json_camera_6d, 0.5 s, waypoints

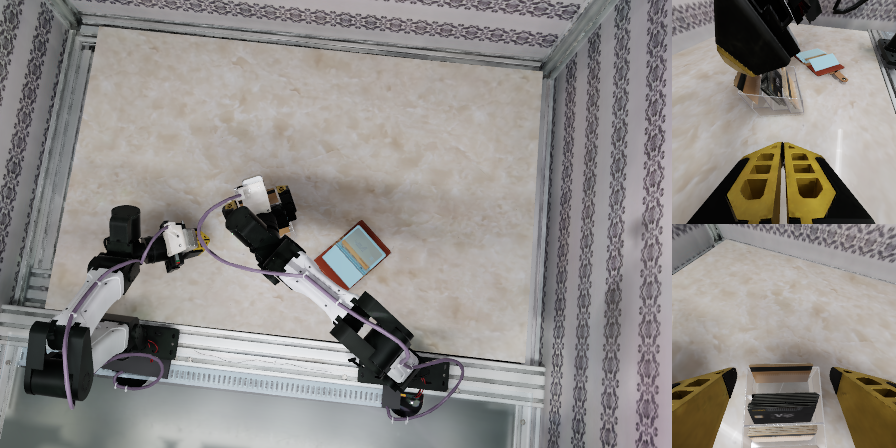R -170 -56 1370, -22 -61 76, 95 -31 3, 92. L -290 38 1392, 85 -14 51, 27 95 -18, 0. Camera 1451, 0 -18 -98
{"right": {"position": [-0.170, -0.056, 1.370], "rotation": [-0.220, -0.730, -0.647, 0.950, -0.311, 0.028], "gripper": 0.092}, "left": {"position": [-0.290, 0.038, 1.392], "rotation": [0.462, -0.290, -0.838, 0.266, 0.947, -0.181], "gripper": 0.000}}

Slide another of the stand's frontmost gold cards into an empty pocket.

{"right": {"position": [-0.174, -0.054, 1.384], "rotation": [-0.237, -0.772, -0.589, 0.946, -0.321, 0.040], "gripper": 0.093}, "left": {"position": [-0.290, 0.038, 1.392], "rotation": [0.458, -0.287, -0.841, 0.265, 0.947, -0.179], "gripper": 0.000}}
